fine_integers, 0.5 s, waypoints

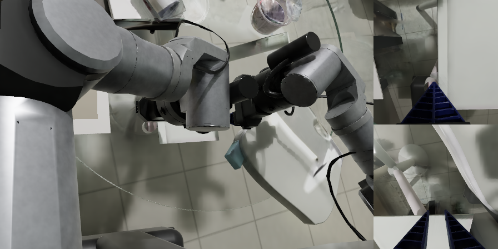R 326 -188 12, 0 8 -100, -100 -3 -1, 29. L 317 -13 15, 14 1 -99, 3 -100 0, 0. Camera 147 195 720, 19 -37 -91, -8 -93 36
32595,-18782,1242,-22168,21407,805,2936,31718,-1317,1526,-31297,-539,-2149,0

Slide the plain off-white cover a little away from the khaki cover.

32537,-18762,1641,-22183,21421,836,2840,31809,-1299,1683,-31282,-562,-2177,0
